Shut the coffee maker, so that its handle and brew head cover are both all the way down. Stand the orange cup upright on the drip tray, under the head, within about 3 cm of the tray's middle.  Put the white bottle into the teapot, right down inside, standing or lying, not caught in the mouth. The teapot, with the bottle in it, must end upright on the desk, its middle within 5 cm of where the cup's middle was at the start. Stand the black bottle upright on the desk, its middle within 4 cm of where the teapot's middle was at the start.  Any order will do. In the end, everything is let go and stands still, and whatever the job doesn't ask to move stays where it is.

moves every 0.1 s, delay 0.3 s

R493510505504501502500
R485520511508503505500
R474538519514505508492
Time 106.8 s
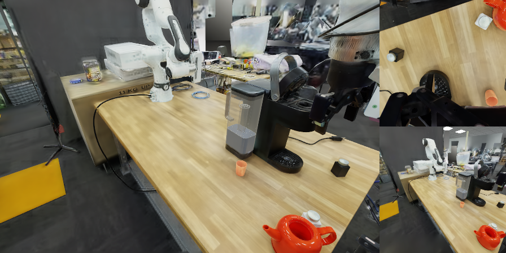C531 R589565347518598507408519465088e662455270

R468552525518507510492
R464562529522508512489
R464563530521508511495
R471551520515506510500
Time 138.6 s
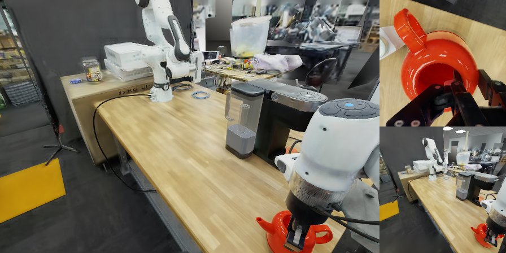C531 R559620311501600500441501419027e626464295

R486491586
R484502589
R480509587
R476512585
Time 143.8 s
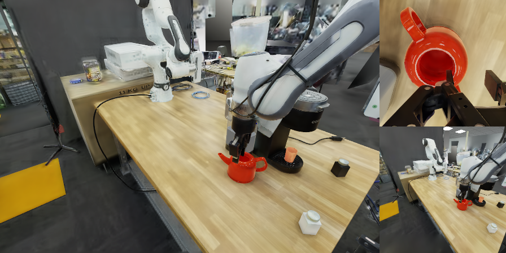C531 R543611378500600500441500420045e619477318

R586489457501521499500
R589496459502523500500
R591497468503524501505
R591496476503525502505
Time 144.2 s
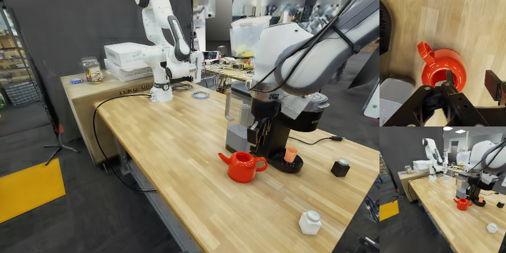C531 R558597370502600498432500426045e632465309

R592494490504525502505
R592493501504526502500
R590493516505525502500
R588493526505525501500
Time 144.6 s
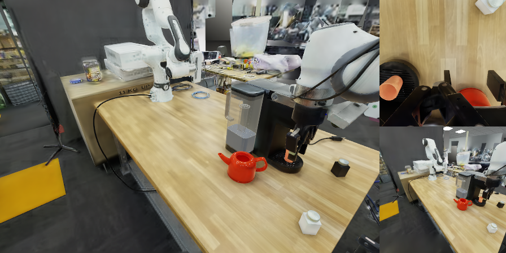C531 R585598360503600496418500443051e648457299

R584493538505524501500
R580493546505523500500
R574500553505522499500
R570508557505520499500
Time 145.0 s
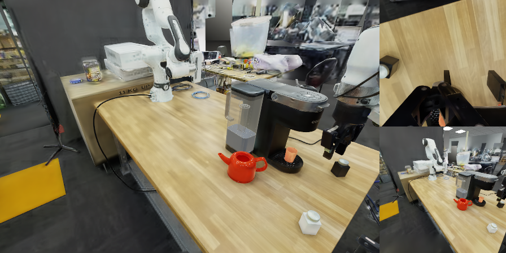C531 R613598362501600495406499465051e661455292

R557528552504515498505
R545546548503511497505
R528556538502506497500
R517559531502503496500
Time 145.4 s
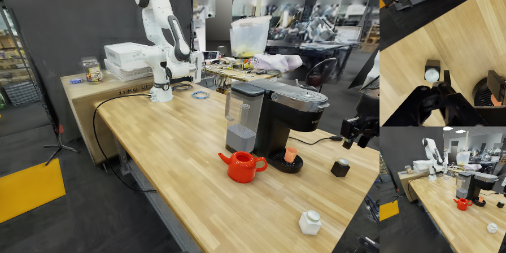C531 R635598372498600497401497487052e665455293

R510544526502501496500
R505527524502499496500
R502512522502499497500
R500503522503499498500
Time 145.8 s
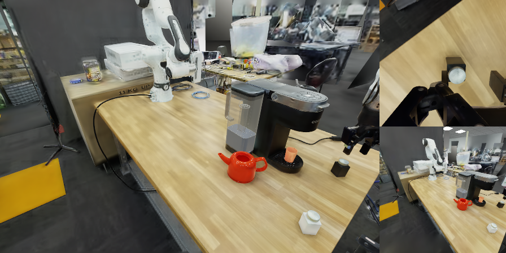C531 R644611377497600498400497496057e658457305

R499500520503499499500
R499500518
R500501514
R502503510
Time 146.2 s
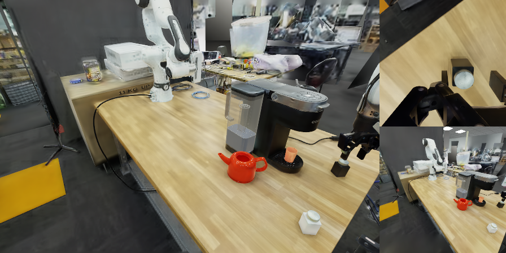C531 R645616379500600497400499496057e653460312

R502503505
R502502502
hold
hold
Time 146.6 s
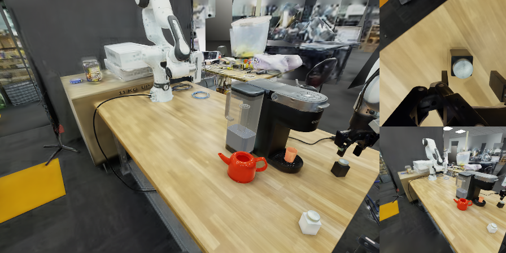C531 R644616383500600499400500495057e653460313

R500498499
R500498499
R500498499
R500498499
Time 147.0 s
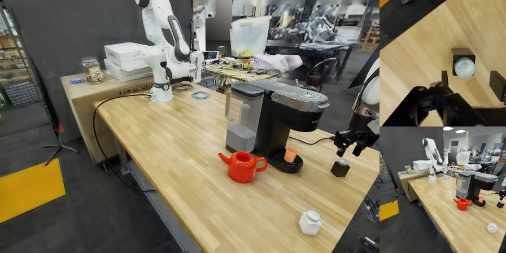C531 R645617384501600499400501495057e652461314

R500498499
R500498499
R500498499
R500498499
R500498499
R500499498
R500499498
R500500498
R500500497
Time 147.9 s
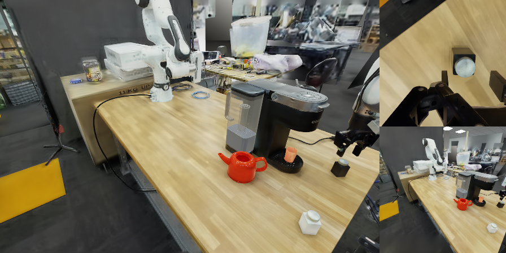C531 R645616384501600500400501495057e652461314

R500500497
R500500498
hold
hold
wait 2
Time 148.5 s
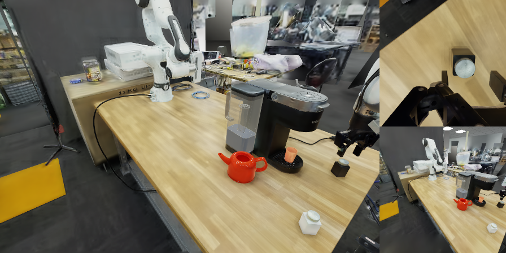C531 R645616383500600500400500495057e652461314

R500511500
R500521499
R500530500
R500538501
R501538503
R501536504
R501526507
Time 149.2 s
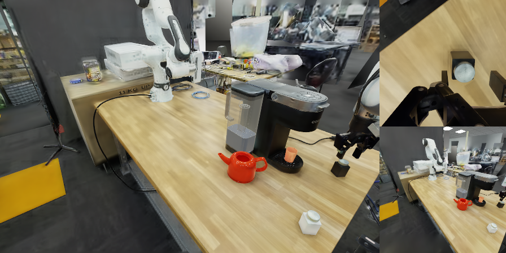C531 R644620382500600500400500496057e651462317

R500518508
R499512508
R499509508
R499508507
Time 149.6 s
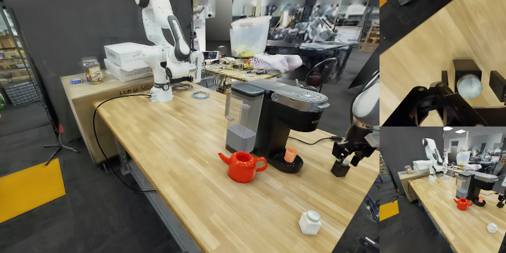C531 R645626381501600499400500495057e648465322

R499507505
R500507503500499500460
R500505502500500500460
R500503500500500500460
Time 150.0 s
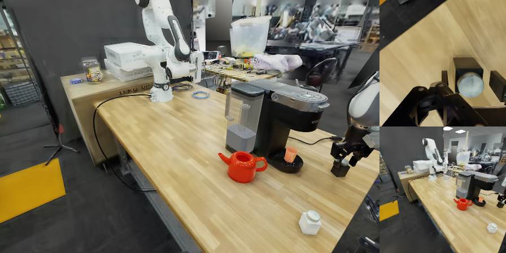C531 R645628382500600500400500495057e647466324

R500500500500500500460
R500499499500500500465
R500499499500500500467
R495486495500499500467
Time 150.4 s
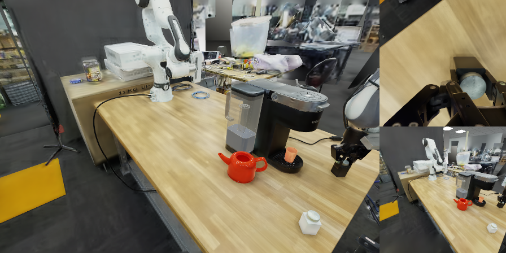C531 R645630383500600499400500495034e647468326

R491474491500499500467
R473466475500497500490
R456460457499497501490
R440462439498496501490
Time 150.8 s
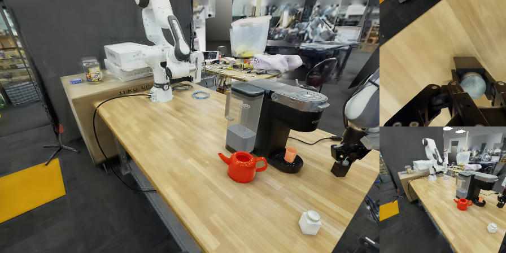C531 R645629384501600500400501494033e646467325

R434466428498496501490
R434470424498496501490
R437473424498496501490
R438474426498497501490
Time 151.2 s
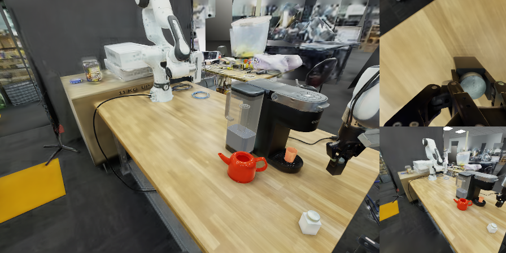C531 R632622377501600501401501488033e646463315

R439474428499497500490
R439475430499496500490
R441475431499496499490
R442476432499496499490
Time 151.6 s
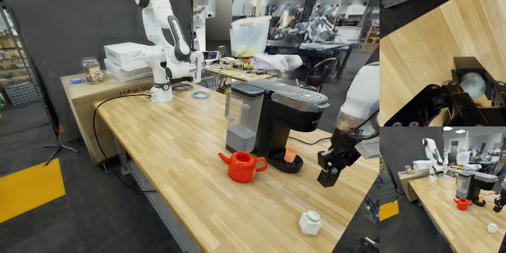C531 R611616357500600500402500481033e648458303

R442476434499496498490
R443483438500496498490
R444489442500497498490
R455508452500498498490
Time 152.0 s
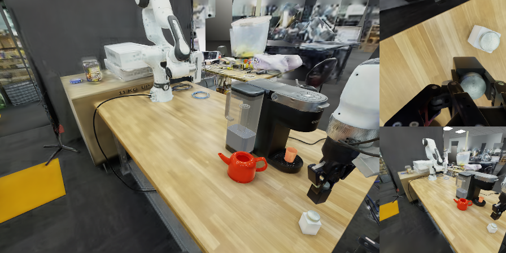C531 R590611338499600500403499474033e648456295

R464525461499499497490
R479541476499501496490
R486550487500502497490
R493549495500502498490
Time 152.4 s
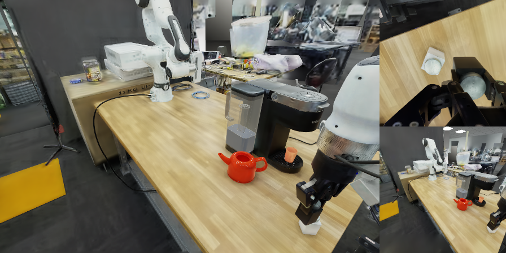C531 R573608321497600500405498468033e645457292

R497545498
R498533500
R499522500
R499514501
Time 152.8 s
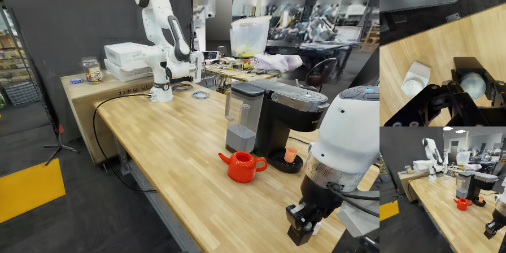C531 R569620316499600499405498468033e632462296

R500510501
R500506501502502499490
R501503501502502499490
Re500501502
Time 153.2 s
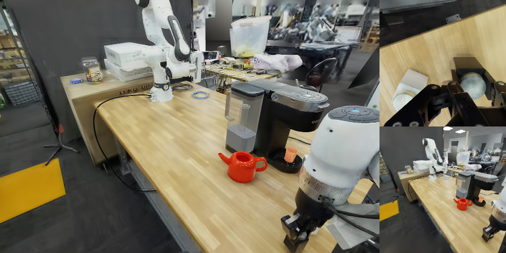C531 R568628316499600498405498468033e624466300

hold
R502499500502502499518
R503498499501502499518
R503498499501502499518
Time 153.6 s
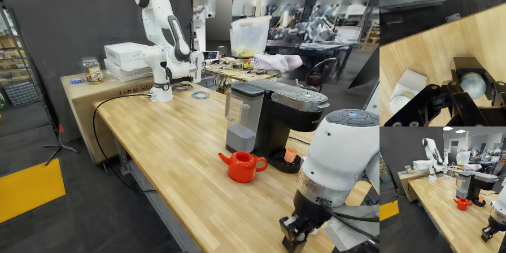C531 R568629316499600498405499467033e623467300

R503498500500501499512
R503498500
R503498500
R503498500
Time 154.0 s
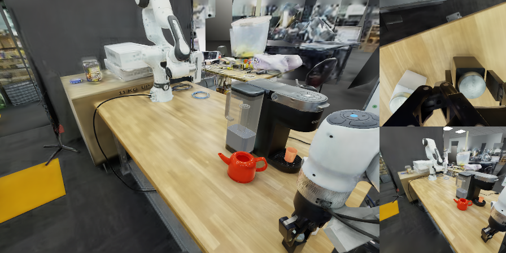C531 R567629316499600499405499469050e623467301

R502498499
R502498499
R502499499
R502499499
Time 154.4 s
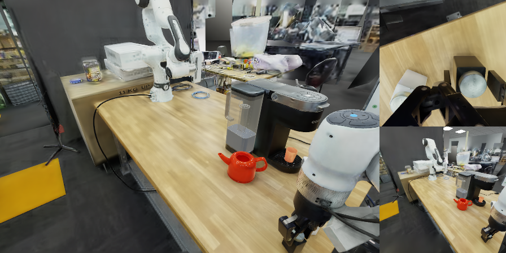C531 R568629316500600499405499469051e623467301

R502498499
R501498500
R501498500
R500498500
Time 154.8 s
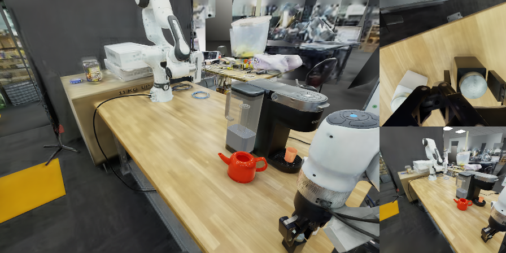C531 R568629316500600499405500469051e623467301

hold
hold
hold
hold
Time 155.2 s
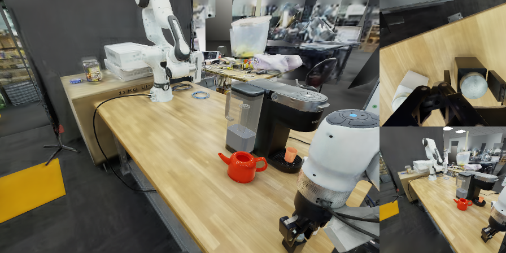C531 R568629316500600499405500469051e623467301

hold
R501488500
R501475500
R509463507501503500500
R518456513501506501500
R536461524500512501500
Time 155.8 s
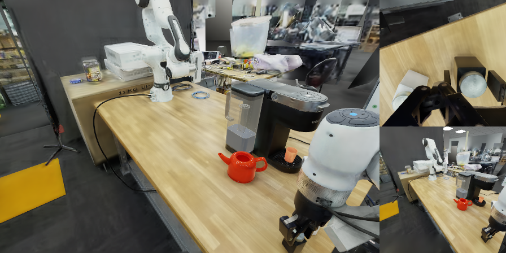C531 R568628316501600499405500469051e625466300

R549468531500516501500
R548484529499514501500
R542497525499511501500
R526503514499506501500
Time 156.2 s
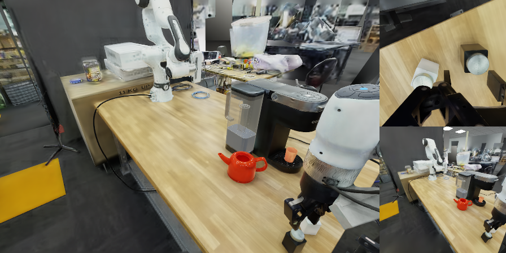C531 R572618321501600500403501477051e635461297

R512504507
R502502503
R498501502500499503500
R497501503500499503500
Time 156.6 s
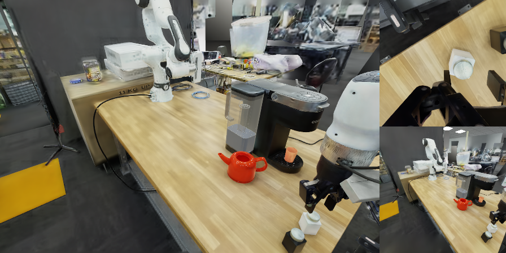C531 R585615328503600499401503489051e643458296

R497501502500499503500
R498501502
hold
hold
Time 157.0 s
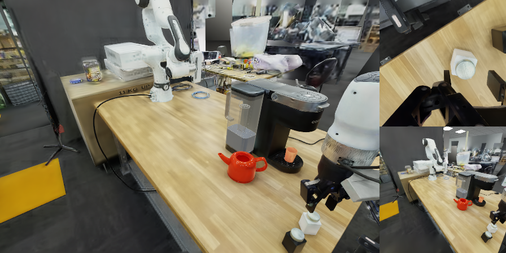C531 R585616328501600499401501490051e643458296

hold
hold
hold
hold
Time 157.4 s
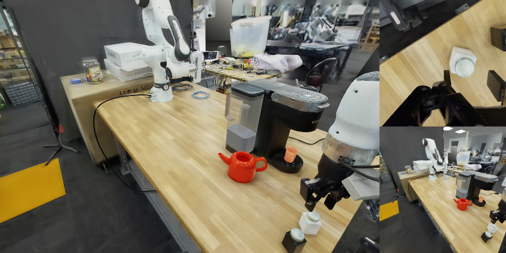C531 R585616329500600499401500489051e643458296

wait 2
R500513500
R500525500
R501531500
R501533500
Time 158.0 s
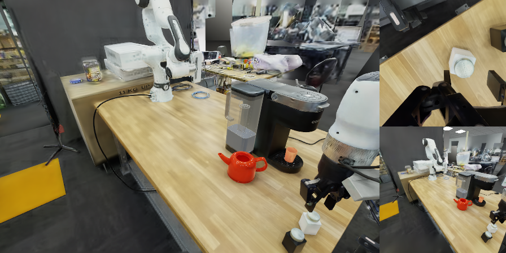C531 R585616329500600499401500489051e642458296

R500524500
R497514501
R495506502
R494501503
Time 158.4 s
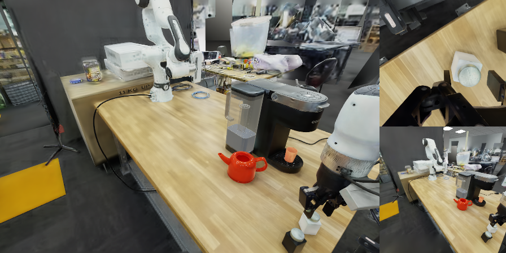C531 R586624328500600499401500489051e636461300

R495500503
R496500502
R497501501501499499460
R498502500500499499460
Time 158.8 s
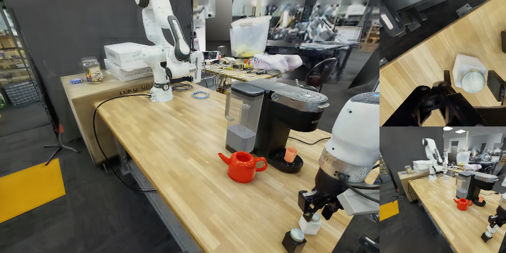C531 R586625328500600499401500490051e633462302

R499502500500500499460
R500501499500501499461
R501501499500501499469
R502502498500501499472
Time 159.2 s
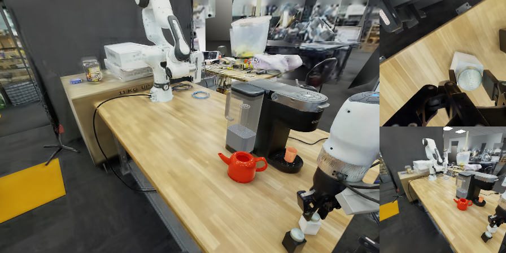C531 R585625329500600500401500488035e633462302

R499488504500503499472
R496474509499504499472
R484461529499509499490
R472450546500513500490
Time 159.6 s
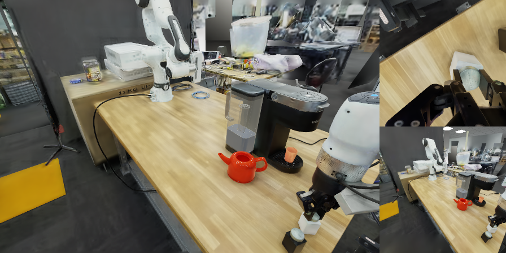C531 R584625329500600500401500488028e633462302

R463447563500517501490
R459450572500519501490
R457456575500521501490
R455461575499521501490
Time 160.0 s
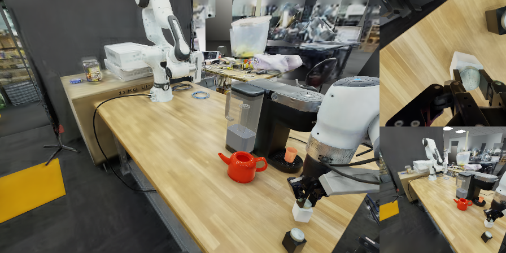C531 R579618337501600500400501496028e636461301

R453467573498521500490
R451471573497521500490
R453480567497520500490
R455487562497518500490
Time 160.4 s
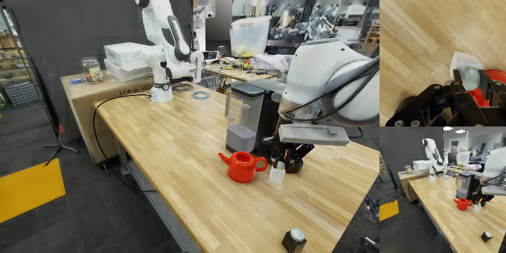C531 R567603360500600502401500516028e637461304

R466505543497513500490
R475519527497509501490
R484520511497505501490
R490514503497503501490
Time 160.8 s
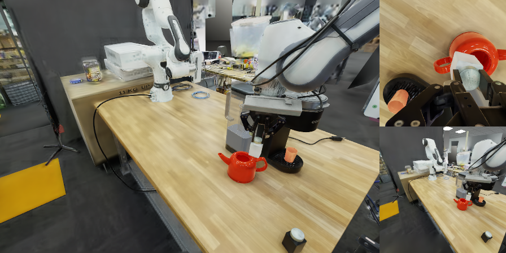C531 R556595381501600502406500534028e630466311

R492504500497502502490e499505509
R493498499498502503490e503501506
R494496498498501503490
R496496498
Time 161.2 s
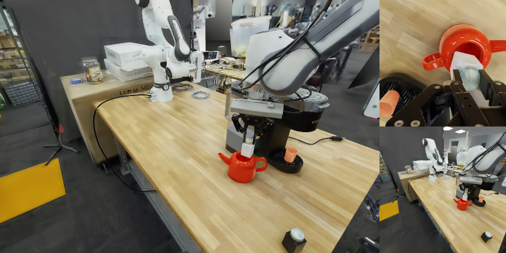C531 R552601386503600501408502539028e624472315

R497497497
R498497496
R499498496
R500498497
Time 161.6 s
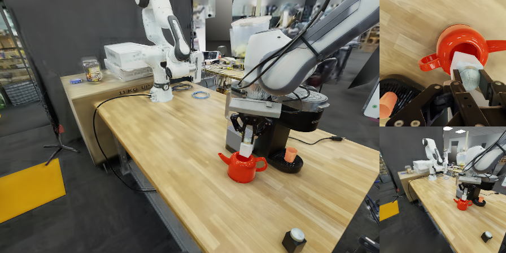C531 R551601386501600501408501540028e624472317

R501498498
R501498499
R502498499
R502499499
